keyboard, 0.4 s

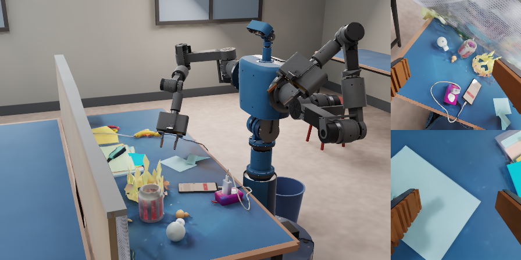R -124 749 1839, -18 80 -57, -98 -9 18, 55. L 270 381 1362, -75 60 -28, -59 -41 70, 68. Camera 828, 0 34 94, 100 0 0

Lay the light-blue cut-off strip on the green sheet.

R> d82 r10 w9 k3 q2 l3 x1
